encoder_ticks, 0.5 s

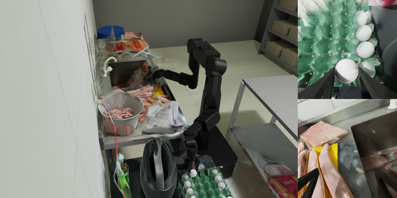R joints 1 -2 -7 -113 -14 -5 43, 444 -223 265, 93 1 -36, -10 -95 -30, 99. L joints 19 -35 19 56 27 54 -44, 320 718 148, 3 67 -74, 100 -5 0, 40. Camera 767 1511 1325, -17 -79 -59, -98 20 0
2060,2022,1974,761,1886,1988,2541,99,2264,1654,2262,2682,2355,2664,1549,40

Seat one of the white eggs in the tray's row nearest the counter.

2060,2022,1974,761,1886,1988,2541,99,2278,1677,2287,2612,2380,2625,1630,35
